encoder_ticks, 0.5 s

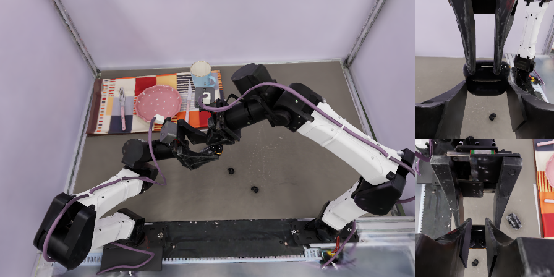R joints 54 87 102 -54 -29 -22, 177 48 335, -1 84 -54, 100 0 -2, 20. L joints -29 64 23 70 58 -26, 174 39 288, 1 -97 25, -100 -1 2, 54. Camera -179 29 951, 50 3 -87, -1 -100 -5
2657,3040,3209,1435,1713,1797,20,1716,2779,2309,2842,2703,1757,54

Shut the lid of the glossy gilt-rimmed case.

2645,3014,3171,1444,1705,1789,20,1716,2779,2309,2842,2703,1757,13
